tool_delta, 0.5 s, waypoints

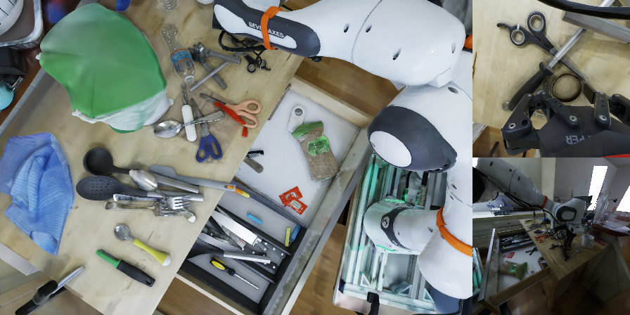R 10 745 488, 0 100 0, -99 0 15, 69. Camera 754, 0 99 13, 100 0 0

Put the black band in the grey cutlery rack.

R500500499500500500446
